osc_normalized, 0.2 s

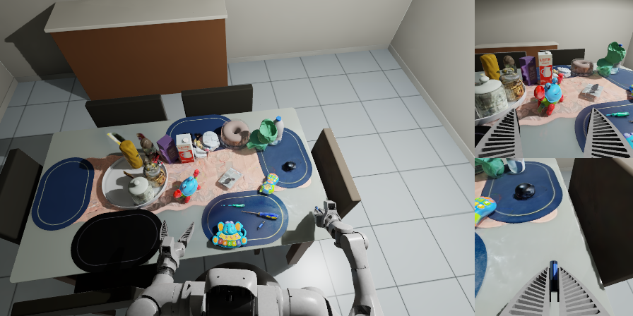R 487 -406 53, 63 4 -77, 6 -100 -1, 12. L 341 262 191, 93 0 -36, 0 -100 -1, 119. Camera -91 -25 1380, 56 3 -83, 4 -100 -1

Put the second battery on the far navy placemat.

[0.004, 0.004, 0.000, 0.003, 0.001, 0.001, 1.00, 0.000, 0.000, 0.000, 0.000, 0.000, 0.000, -0.98]
